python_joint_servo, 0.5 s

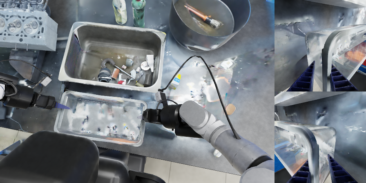R joints 27 -132 -11 -128 13 -36 74, 245 -168 122, 1 63 -78, 6 -78 -63, 36. L joints 92 107 82 -132 137 44 79, 231 190 123, 5 -63 -78, -1 -78 63, 32. Camera 182 -169 874, 24 6 -97, 17 -98 -2
right.servo_j([0.478, -2.301, -0.192, -2.231, 0.221, -0.622, 1.300])
right.gripper.move(0.036)
left.servo_j([1.611, 1.875, 1.425, -2.297, 2.384, 0.774, 1.386])
left.gripper.move(0.032)

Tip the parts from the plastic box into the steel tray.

right.servo_j([0.601, -2.311, -0.270, -2.219, 0.190, -0.587, 1.253])
right.gripper.move(0.000)
left.servo_j([1.640, 1.910, 1.392, -2.286, 2.391, 0.713, 1.417])
left.gripper.move(0.000)
